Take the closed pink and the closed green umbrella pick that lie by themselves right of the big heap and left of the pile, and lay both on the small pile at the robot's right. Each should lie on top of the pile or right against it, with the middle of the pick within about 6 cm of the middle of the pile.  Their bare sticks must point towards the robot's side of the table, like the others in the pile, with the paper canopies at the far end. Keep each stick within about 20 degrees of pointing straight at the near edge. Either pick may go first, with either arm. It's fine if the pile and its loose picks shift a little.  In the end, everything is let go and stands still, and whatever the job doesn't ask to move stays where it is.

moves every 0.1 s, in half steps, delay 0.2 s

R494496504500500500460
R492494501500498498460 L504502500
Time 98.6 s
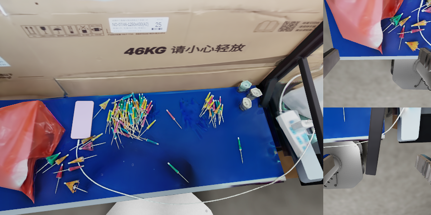C567 R626619267499600500600501504077e674574240 L402627269500600502599499510077e368584224

R490492503502496498470 L504502500
R490494501500498498486 L502502500
R492496501500498498495 L504502502
R494496502 L504502502
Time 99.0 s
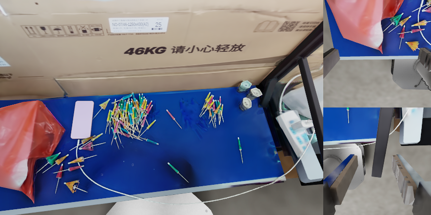C567 R623617268498600502600502505032e673574242 L402627269500600502599499510077e368584224

R496496500
R496496500
R496498500
R498498498500498498500
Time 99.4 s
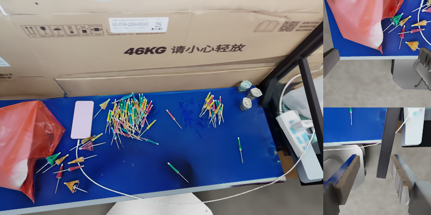C567 R621616270498600502600502506028e671573244 L402627269500600502599499510077e368584224

R498498498
R498498498
R498500498
R500500498500498498500
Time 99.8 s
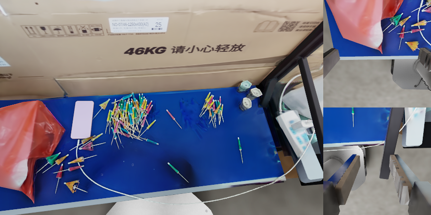C567 R619615270498600503600502506028e670573245 L402627269500600502599499510077e368584224

R500500496
R500500496
R502500498
R502500498
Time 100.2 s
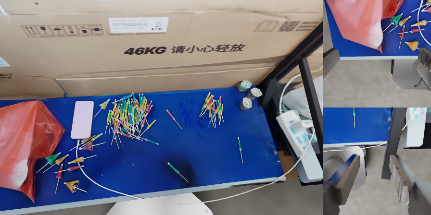C567 R618614271498600503600502506028e669572246 L402627269500600502599499510077e368584224

R500500496
R500500496
R500500498500498498500
hold
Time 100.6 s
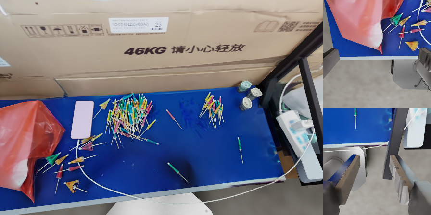C567 R617614271498600503600502506028e668572247 L402627269500600502599499510077e368584224

R500500496
R500500496
R502502496
R504502496
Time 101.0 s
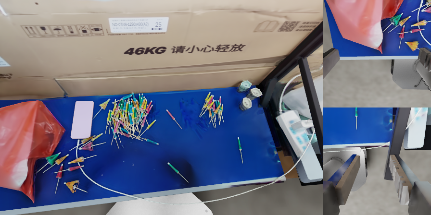C567 R617613272498600504600502507028e668572247 L402627269500600502599499510077e368584224

R504502496
R504502496
R502502496
hold
hold
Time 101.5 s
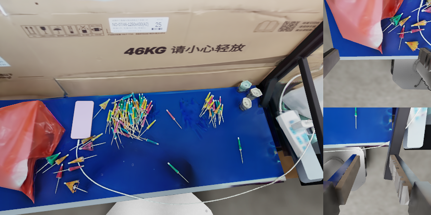C567 R617613272498600504600501507028e667572248 L402627269500600502599499510077e368584224

R500502502e498500502
R495510510502504498500e496502504
R488520519506508496500e489502507
R482530529508510495500e483504511
R479538536511512493500e477506512
R474546544513514491500e473508514
R470554552517514491500e467510515
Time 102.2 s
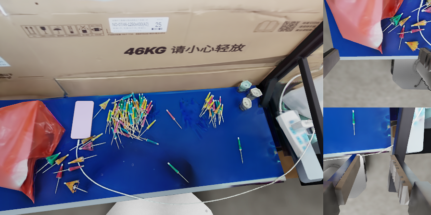C567 R615618276503600509600497501028e665572249 L402627269500600502599499510077e368584224

R465558555521512492500e465512515
R461562557525510490500e459514517
R455564559527506490500e455516516
R449566558531500492500e453518514
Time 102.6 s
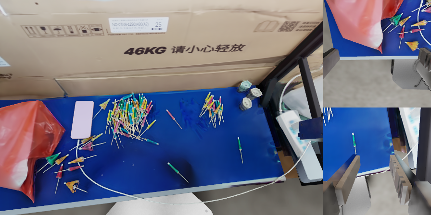C567 R609628286509598519599492490028e659574252 L402627269500600502599499510077e368584224

R439564555533494495500e451520512
R428562546534486497500e449522510
R417562535534480499500e447524508
R406560523532474503500e446526504
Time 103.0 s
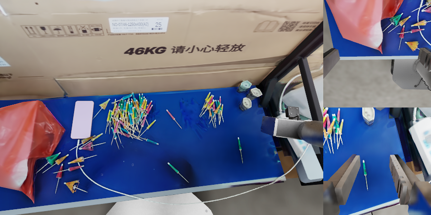C567 R596643300515589544599490487028e647578255 L402627269500600502599499510077e368584224

R395558506528466504500e448526502
R389560485524460506500e446524500
R384560465521456508500e448524498
R386560445515454507500e448526494
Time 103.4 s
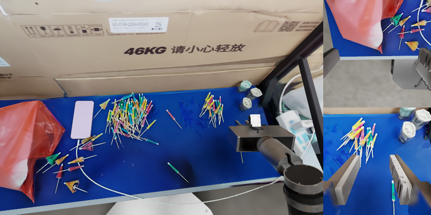C567 R575656304501577564600493506028e636583256 L402627269500600502599499510077e368584224

R391562427509452507500e452526492
R403562412507452507500e457524491
R416560401504454504500e459520489
R430556398500456504500e465518489
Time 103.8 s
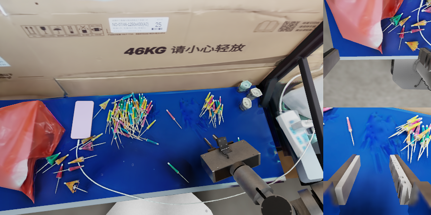C567 R552669291474569568592497538028e626588255 L402627269500600502599499510077e368584224

R446550401496460504500e473514490
R461544411496464502500e477512492
R472536426498472500500e481510492
R482526444498480500500e485508493
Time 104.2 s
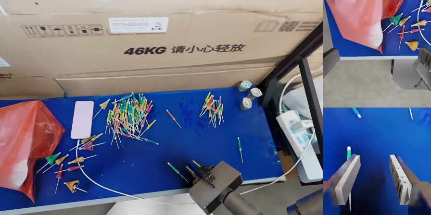C567 R539679272455568558578499562028e620592253 L402627269500600502599499510077e368584224

R491514467498488500500e492504497
R497506488e498502500
hold
hold
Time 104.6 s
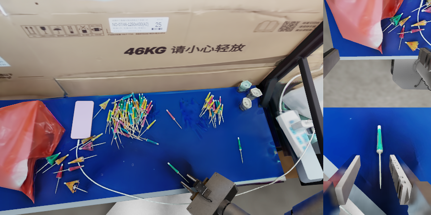C567 R535685260446569549568501574028e616593252 L402627269500600502599499510077e368584224

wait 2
R500510506e500504498
R499530516e499512490
R501534518e497514490
R501518508e498508494
hold
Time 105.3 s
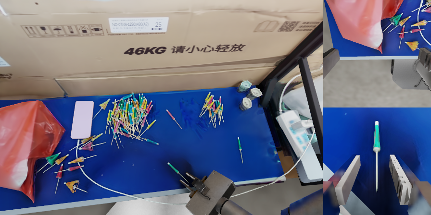C567 R535689262446569549568500574028e616595251 L402627269500600502599499510077e368584224

hold
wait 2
R498502500
R496502500500502500500
R496502500
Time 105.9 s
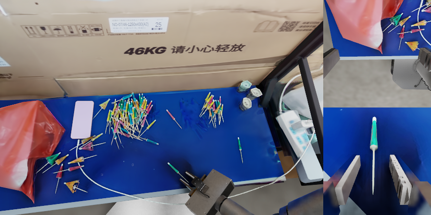C567 R535690263446569549567500574028e616596250 L402627269500600502599499510077e368584224

R498504500e511512491
R498506500e515514491
R500506500
R500504500
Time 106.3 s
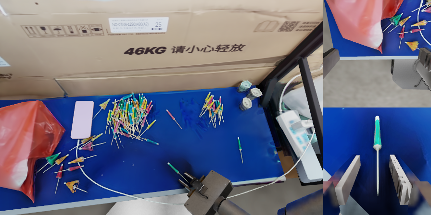C567 R534691262447569549568501573028e616597249 L402627269500600502599499510077e368584224

R500504502
R498504500
R498504500
Re511510493
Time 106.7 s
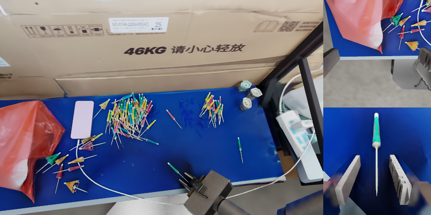C567 R534692263447569549568500573028e617598248 L402627269500600502599499510077e368584224

Re513510493
hold
R500502500
hold
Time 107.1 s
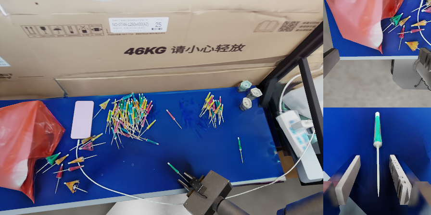C567 R534692262447569549568501573028e618599247 L402627269500600502599499510077e368584224

hold
R500502500
hold
hold
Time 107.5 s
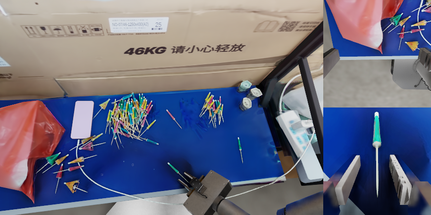C567 R534693263447569549568501573028e618599247 L402627269500600502599499510077e368584224

R500502500
Re509508493
Re509508493
R502504500
hold
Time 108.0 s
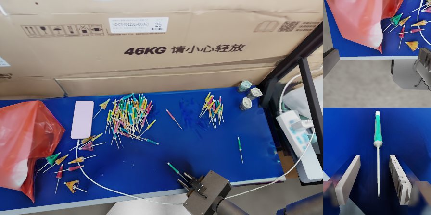C567 R534693262447569549568501573028e619600246 L402627269500600502599499510077e368584224

hold
hold
R500502500
hold
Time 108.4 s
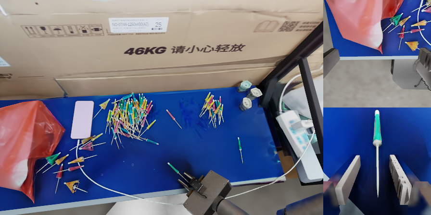C567 R534693263447569549568501573028e619601246 L402627269500600502599499510077e368584224

R500502500
R500502500
R500500500
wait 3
R500500500500500500472
R500500500500500500472
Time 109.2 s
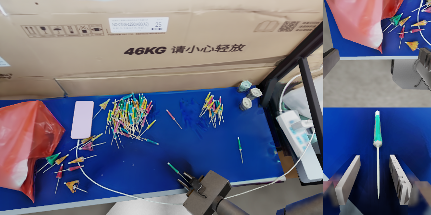C567 R533693263446569549568501573028e619601246 L402627269500600502599499510077e368584224

R500500500500500500492
hold
hold
hold
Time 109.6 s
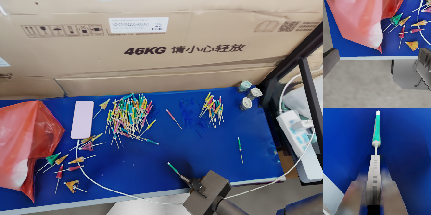C567 R533693263446569549568501573001e619601246 L402627269500600502599499510077e368584224

R500496500
R500492500
R504478502
R504464500
R516440505
R527422510
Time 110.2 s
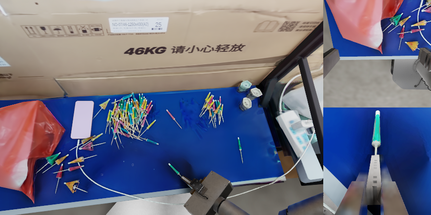C567 R534692262447569548568501574001e620600247 L402627269500600502599499510077e368584224

R519452512e537482513
R506488506e518502497
hold
hold
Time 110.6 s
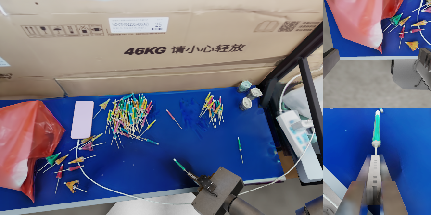C567 R537678264446569549568501573001e626594252 L402627269500600502599499510077e368584224

hold
R512510521500506498500e498496502
R544532580498524496500e493488509
R583546647498546494500e489476517
R607532687504560498500e484470521
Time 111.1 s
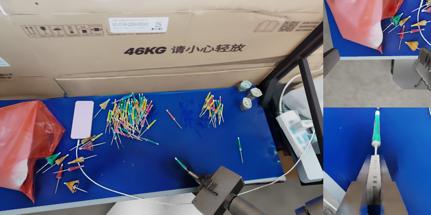C567 R540681268450570551571501570000e626593252 L402627269500600502599499510077e368584224

R616506700510564503500e482468521
R602484677511556507500e486470519
R565480614509534507500e493480511
R525490542504512502500e498492506
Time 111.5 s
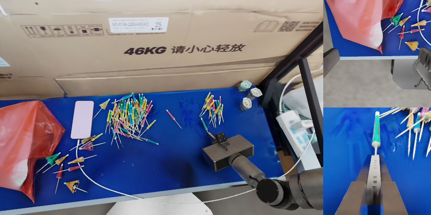C567 R560687302473569568593499537000e624588255 L402627269500600502599499510077e368584224

R504498506
hold
hold
hold
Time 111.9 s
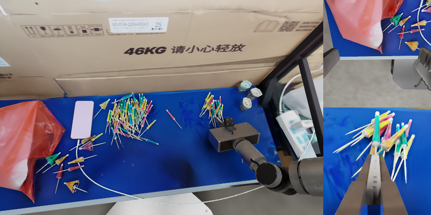C567 R569684317483565574597501522000e623586257 L402627269500600502599499510077e368584224

R500502504
R500502506
R500502506
R500502506e521522486
R500504504e526526482
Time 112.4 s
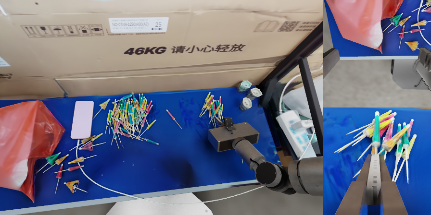C567 R569684318482565574597501523000e623586256 L402627269500600502599499510077e368584224

R504506502
R502504502
R500504504
R500502504e511516487
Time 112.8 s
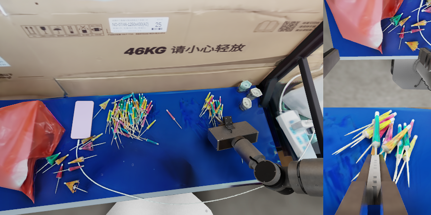C567 R568685319482565574597501523000e625590254 L402627269500600502599499510077e368584224

R500502502e515520485
R502506500
R500504502
R500504502
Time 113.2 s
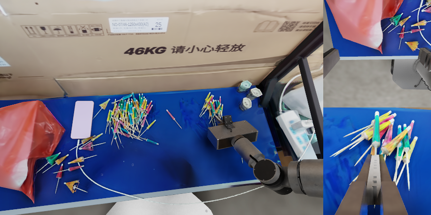C567 R569685319482565574597501523000e627592253 L402627269500600502599499510077e368584224

R500504502
R498504500e507516487
R500504500e507518485
R500504498
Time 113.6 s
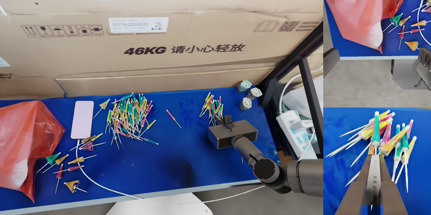C567 R569686320482565574597501523000e627593252 L402627269500600502599499510077e368584224

R500502500
hold
hold
hold
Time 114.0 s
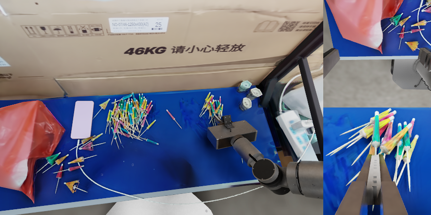C567 R569687320482565574597501523000e627595251 L402627269500600502599499510077e368584224

R500500502500502502514
R500500500500502502511
hold
hold
